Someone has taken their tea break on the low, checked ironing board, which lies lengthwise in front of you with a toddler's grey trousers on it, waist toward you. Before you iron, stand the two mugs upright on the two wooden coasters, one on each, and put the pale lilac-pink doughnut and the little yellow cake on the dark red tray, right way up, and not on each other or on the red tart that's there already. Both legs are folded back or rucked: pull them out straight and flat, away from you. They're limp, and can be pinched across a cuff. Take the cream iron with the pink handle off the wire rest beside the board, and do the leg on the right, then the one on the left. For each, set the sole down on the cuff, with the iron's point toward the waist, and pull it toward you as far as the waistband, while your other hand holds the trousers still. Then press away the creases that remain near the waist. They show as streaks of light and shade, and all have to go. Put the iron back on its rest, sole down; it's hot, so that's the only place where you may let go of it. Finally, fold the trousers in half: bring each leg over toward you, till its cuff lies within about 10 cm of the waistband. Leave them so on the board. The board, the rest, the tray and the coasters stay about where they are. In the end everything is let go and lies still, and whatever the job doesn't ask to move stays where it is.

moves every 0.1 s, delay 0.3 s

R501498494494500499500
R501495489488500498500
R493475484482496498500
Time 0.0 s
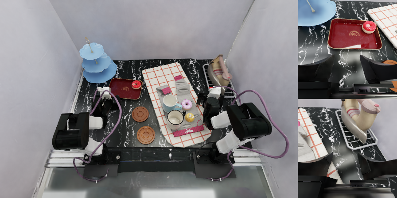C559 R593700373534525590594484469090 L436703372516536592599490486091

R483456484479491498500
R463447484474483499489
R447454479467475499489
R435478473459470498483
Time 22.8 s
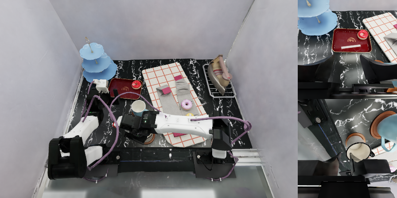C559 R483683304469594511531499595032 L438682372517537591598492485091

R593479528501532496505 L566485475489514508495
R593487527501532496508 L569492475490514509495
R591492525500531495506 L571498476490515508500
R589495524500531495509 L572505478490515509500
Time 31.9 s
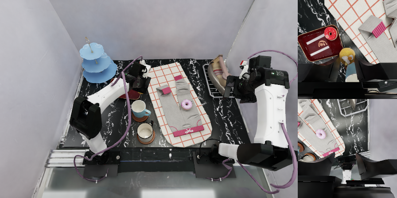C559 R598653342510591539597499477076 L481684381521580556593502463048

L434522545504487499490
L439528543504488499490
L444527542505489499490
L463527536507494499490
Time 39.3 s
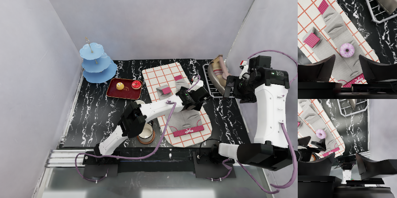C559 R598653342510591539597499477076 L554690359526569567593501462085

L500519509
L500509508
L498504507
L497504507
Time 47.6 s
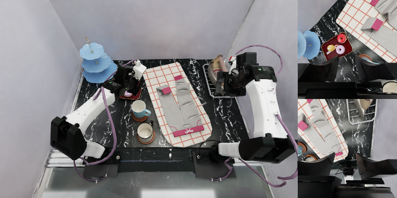C559 R589657354505589545599500488076 L477667373533564570577525441055

R457520578512489500500 L549501450520535524486
R456515580513488500500 L550501453521536522491
R455513580514488501500 L551502455522536520486
R454513579514486501500 L553505456522536518491
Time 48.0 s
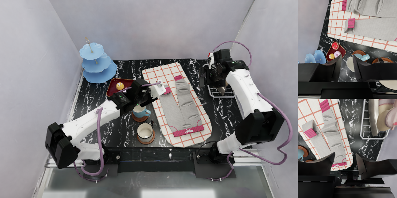C559 R576669375498588547600501502076 L495667355546564562539548421038

R453514578513485501500 L554515456521536519486
R452515577512485501500 L554524456520536520491
R455516571512486501500 L553528456520537521487
R459517564511488501500 L553528455520537520493
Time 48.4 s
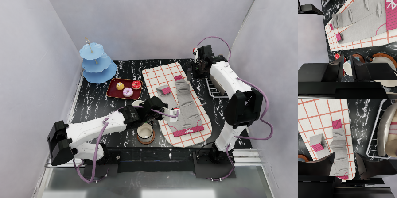C559 R563677396492585553599501514076 L512670338558564551496565424022

R473521541508491500500 L550526458518533516487
R484521525505494500500 L548523461516529513493
R493513512504497500500 L534519476512519506500
R496506508504498501500 L523515488508511501500
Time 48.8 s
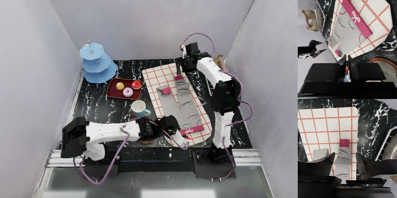C559 R551686416485581557597500526076 L527683322560571537453568444005

R496505506503498500500 L514503497506504497500
R497504504 L508498499504501497500
R497502504 L504497499503500498500
R497502503 L502497500
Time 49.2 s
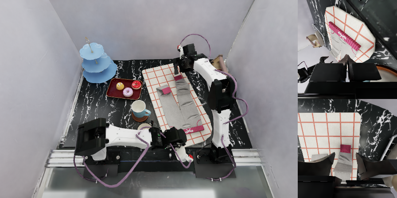C559 R549690420483579559596499528076 L536693313559575530435566462000

R497502502 L501497500
R498503501
R498503500
R499503500
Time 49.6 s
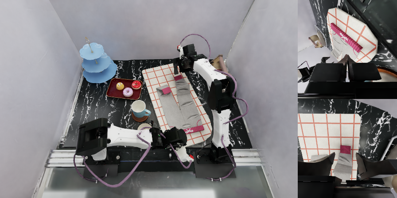C559 R549690420483578560596499529076 L537693313561573530437568463000

R499503499 L499500498
R500502499
R500502499
hold
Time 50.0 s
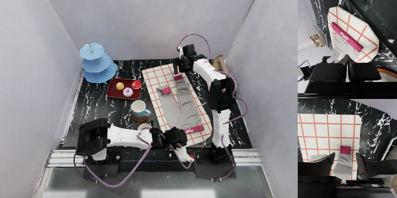C559 R548690421482578561595498530076 L537693313561573532437569464000

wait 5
R500510500498502500500 L503506500500500498500
R500520501496504499500 L506513500500500497500
R500531501494505499500 L505523500
R500537501493506498500 L504530500
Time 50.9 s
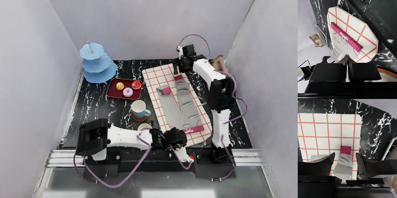C559 R548690421482578560595498530076 L537693313561573532437569464000

R500530502495507499500 L502529499500500500500
R501521504497507499500 L502523499
R501510506499506499500 L504515500500500499500
R501504507501505499500 L503512500
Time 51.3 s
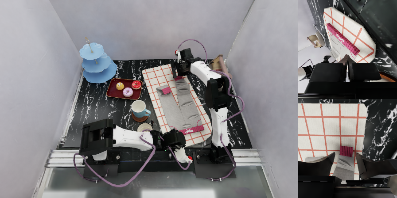C559 R548702419484583554596500529076 L537700313561572532437569464000

R501499508501504499500 L502508501
R501499506501504500500 L501506500
R501499506501503500500 L500506500
R502499504501503500500 L500506500
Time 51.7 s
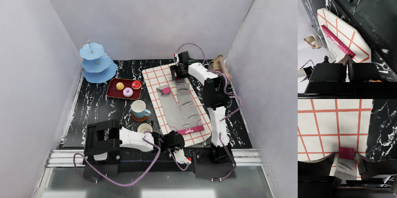C559 R547707419487585551597499526076 L537704313561572532437569464000

R502499504 L499506500
R502499504 L499506500
R502499504 L499506500
R502499503 L498506499
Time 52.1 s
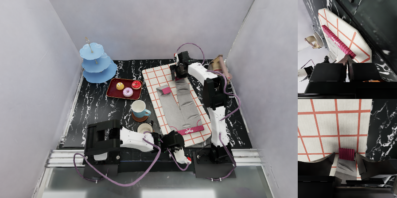C559 R547707420487585552597499525076 L537704313562571532438570464000

R502499503 L498506499499500503500
R502499501 L497506499499501503500
R502499501 L497506499499501503500
L497505499499500503500
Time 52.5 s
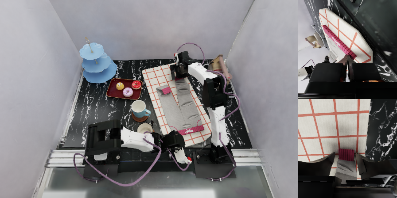C559 R547707420488584552597499524076 L538704313563571533439571465000

L497505499499500503500
R501499500500500500460 L497505499499500503500
R501499500500500500460 L497505499
R500499500500500500470 L497505499
R500499500499499500484 L497505499
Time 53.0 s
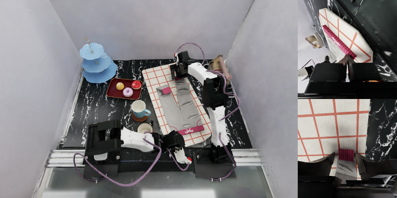C559 R547707420488584553597499523071 L538705313563571533439571465000

R500499500499500500484 L497504499
R500499499499500500484 L497504499
R496486513510501503490 L497504499
R493473528520502505490 L497504499
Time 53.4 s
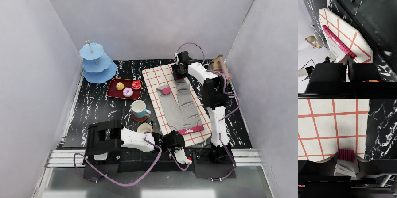C559 R548707421489584553597499523052 L538705313562571533438570465000

R492477534525503507490 L497504499
R491482535527504507490 L497504499
R494490526522504505490 L497504499
R497498518516504503490 L497504499
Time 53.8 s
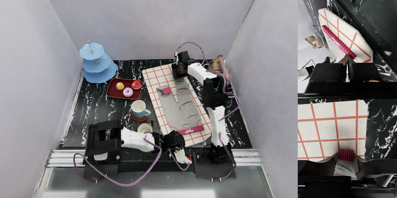C559 R547707424487581558597499523052 L538705313562571533438570465000

R499499512511503501490 L497504499
R500499509508503500490 L498504499
R501499507506503499490 L498504498
R502500506505503498490 L498504498
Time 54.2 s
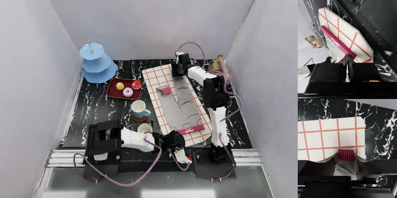C559 R545706429484571569598501522053 L538704314562571534438570465000

R502500506505503498490 L498504498
R502500506505503498490 L498504498
R502500505505503498490 L498504498
R503500505505503498490 L498504498
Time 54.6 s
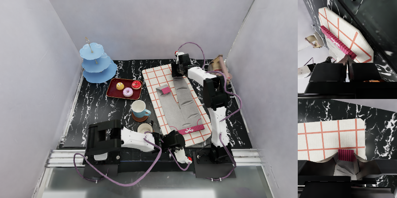C559 R545706429483569570598501522053 L538704314562571534438570465000

R503500504504503498490 L498504498
R503500504504504498490 L498505497
R503500504504504498490 L498505497
R503500504503503498490 L498505497
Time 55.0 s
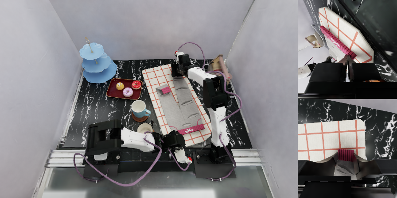C559 R544706430483568571598502522053 L538704314562571534438570465000

R504500504503504498490 L498505498
R503500503503503498490 L498505498
R503500503503503498490 L498505498
R504500503503503498490 L498505497
R504500503503504498490 L498505497
R504500503503504498490 L498505497
R504500503503504498490 L498505498
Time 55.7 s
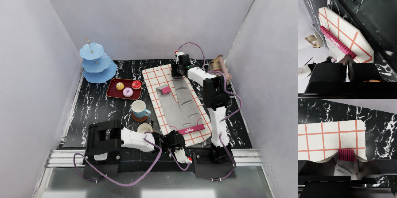C559 R544706430483568571598502522053 L538704314562571534438571465000

R504500503503503498490 L498505498
R504500503502504498526 L498505498
R504500502502504497526 L498505497
R504499502502503498523 L498504497
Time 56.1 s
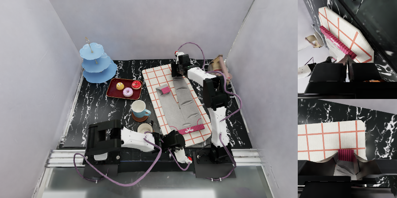C559 R544706430483567572598502522053 L538704314562571534438571465000

L498504497
R496489494497498501500 L498504497
R496478490494497500500 L499503497
R494449490497497501500 L499503497
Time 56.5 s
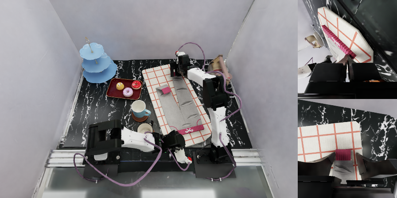C559 R547706432489566574599497517077 L538705314561571534438570465000

R491420492500496502500 L499503498
R482407476505493504500 L499503498
R474400458509490506500 L499503497
R467418436511486508500 L499502497
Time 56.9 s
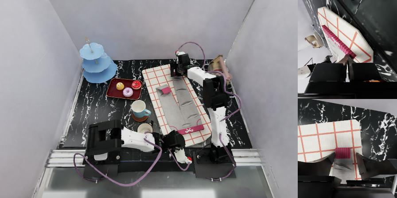C559 R547704430490569572599497517077 L538705314561571534438570465000

R461442425511484508500 L499503497
R459474424510483509500 L499503498
R459492427509483509500 L499503497
R461504432509484509500 L499503497
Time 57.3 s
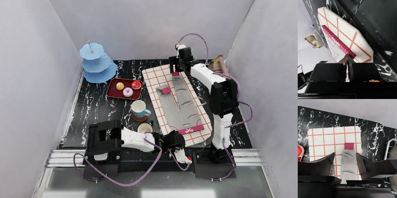C559 R541682419484563576597498523077 L538705314561571534438570465000

R463505436510485509500 L499503497
R470508459509489509500 L499503498
R478512481508492508500 L499503498
R486512501506496507500 L499503497
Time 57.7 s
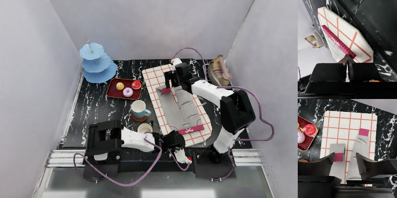C559 R530687393471561574593500537077 L538705314561571534438570465000

R491517507504498505500 L499503497
R494520505501498503500 L499503497
R496518503500498502500 L499503498
R496508502 L499503497
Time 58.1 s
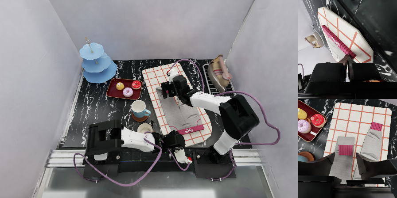C559 R525694384463556575590501543077 L538705314561571534438570465000

R496499502501498502500 L499503497
R496496501500498502500 L499503497
R497496500 L499503498
R497497500 L499503498
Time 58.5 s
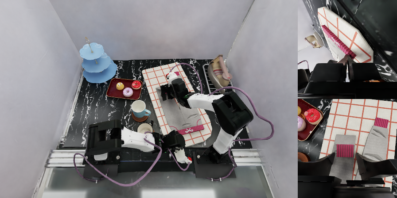C559 R524700385463556574590501543077 L538705314561571534438570465000

R497497500 L499503498
R497497500 L499503497
R498497500 L499503497
R498497501 L499503497
R499497501 L499503497
R499497501 L499503497
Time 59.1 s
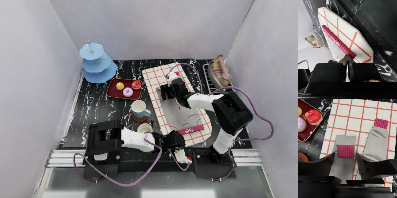C559 R524700385463555574590502544077 L538705314561571534438570465000

R499497501 L499503497
R500497502 L499503498
R500497501 L499503498
R500498501 L499503498
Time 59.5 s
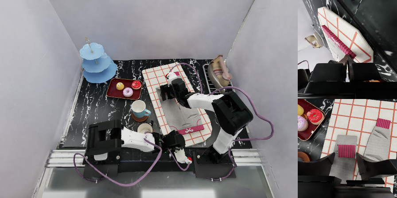C559 R523700385461556573589503545077 L538705314561571534438570465000

L499503497
L499503497
R502498503501500500463 L499503497
R502498504501500500463 L499503497
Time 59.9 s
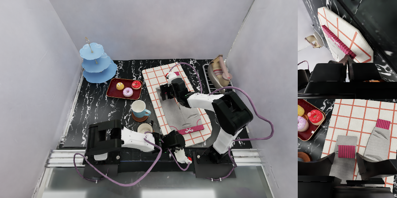C559 R523700385461556573589503545077 L538705314561571534438570465000

R501498504501500500473 L499503498
R501498503501500500488 L499503498
R501499503501500500488 L499503498
R501500502501500500488 L499503497
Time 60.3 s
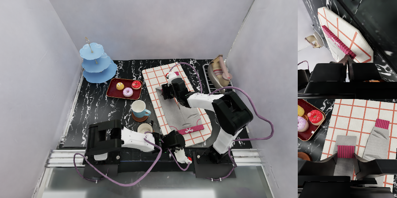C559 R523699385461556573589503545053 L538705314561571534438570465000

R501498503493501497490 L499503497
R502497504486502495490 L499503497
R497491512482503494490 L499503497
R496494515480503493490 L499503498
R495505516478503491490 L499503498
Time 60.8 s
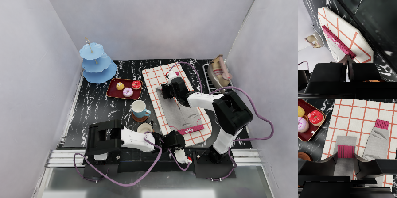C559 R522698386462557573589503545053 L538705314561571534438570465000

R495513516478503489490 L499503498
R494522516478503488490 L499503497
R493526516479503488490 L499503497
R494532515481503488490 L499503497
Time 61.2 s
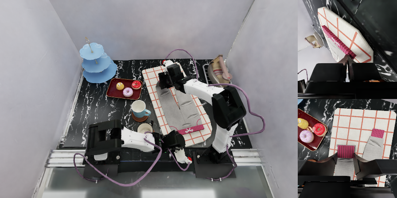C559 R518689396466565567591507540053 L538705314561571534438570465000

R494535514482503489490 L499503498
R496532511486503491490 L499503498
R495527510490502493490 L499503498
R498517505495501495490 L499503497
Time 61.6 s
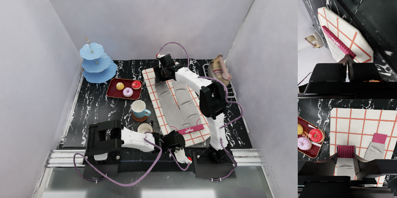C559 R513693406473577557593506536053 L538705314561571534438570465000

R499506503499501497490 L499503497
R500501502 L499503497
R500500502 L499503497
R500500503 L499503497
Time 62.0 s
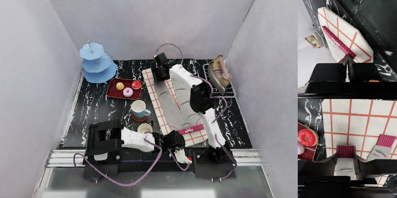C559 R512701409478585548594504535053 L538705314561571534438570465000

R500500503 L499503498
R500499503 L499503498
R501500503 L499503498
R501499503 L499503497
R502499504 L499503497
R501499503 L499503497
R500499503 L499503498
R499499503 L499503498
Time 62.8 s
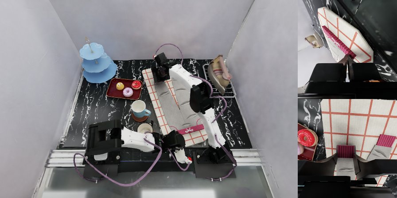C559 R512701409479585548594504534053 L538705314561571534438570465000

R499499503 L499503498
R499499503 L499503497
R499499503501501501526 L499503497
R499499503501501501526 L499503497
R499500501500500501522 L499503498
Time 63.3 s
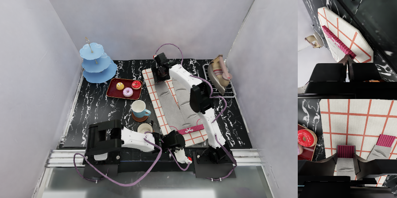C559 R513701409480585548594503534053 L538705314561571534438570465000

R499504494497499500500 L499503498
R503494484493498499500 L499503498
R506482477491498498500 L499503497
R514456479494499499500 L499503498
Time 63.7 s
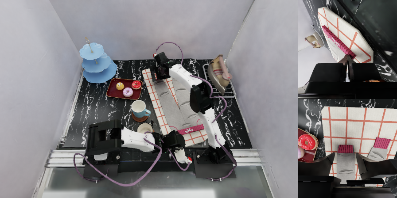C559 R512699412480582553595502532078 L538705314561571534438570465000

R520435483498500500500 L499503498
R541431489502501501500 L499503498
R560429494505502501500 L499503497
R580434499506504501500 L499503497
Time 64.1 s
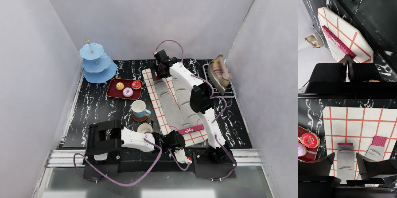C559 R513694411481584552595501532078 L538705314561571534438570465000

R587444502506505500500 L499503497
R584458502505504500494 L499503498
R577467501504502500494 L499503498
R574471502505501500493 L499503498
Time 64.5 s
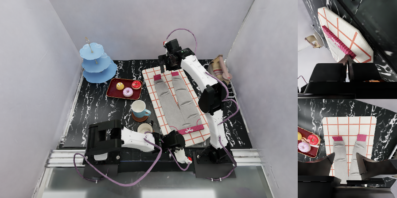C559 R530673412483579559597501526078 L538705314561571534438570465000

R574470505507501501500 L499503498
R577473505509501501500 L499503498
R577476507510501501500 L499503498
R577483507510500501500 L499503497
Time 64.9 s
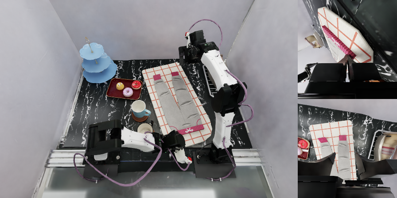C559 R557663416491575565599499515071 L538705314561571534438570465000

R576488509511500501500 L499503497
R576495509510500501493 L499503497
R575498509510500501493 L499503498
R569499510510501500494 L499503498
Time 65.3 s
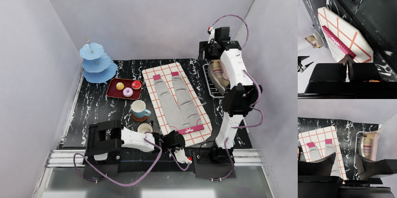C559 R585658419497569572600499506071 L538705314561571534438570465000

R564507511509501500500 L499503498
R539525507504498501500 L499503497
R518542502499496502500 L499503497
R500541499496494502500 L499503497
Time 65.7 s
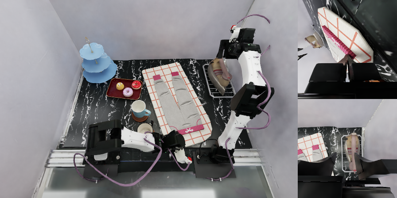C559 R612656421504561579600498496064 L538705314561571534438570465000

R492527500497493502500 L499503498
R491511502500494501500 L499503498
R492506501500494501500 L499503498
R492508500499494501500 L499503497
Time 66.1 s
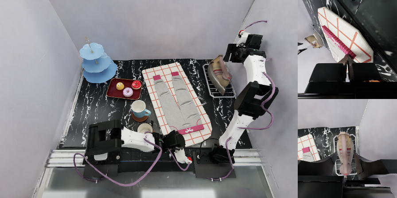C559 R622664421507561579600499492064 L538705314561571534438570465000

R491510498498495501500 L499503497
R492510498498495501500 L499503497
R494509498498497501500 L499503498
R496504499 L499503498
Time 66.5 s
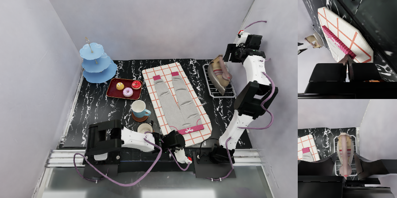C559 R622664422505560580600499494064 L538705314561571534438570465000

R497501500 L499503498
L499503497
L499503497
L499503498
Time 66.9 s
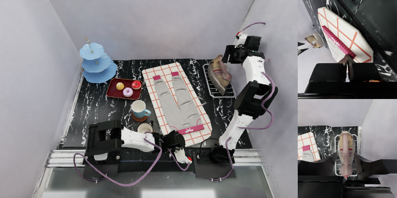C559 R621666422502561579600499498064 L538705314561571534438570465000

L499503498
L499503498
L499503497
L499503498
L499503498
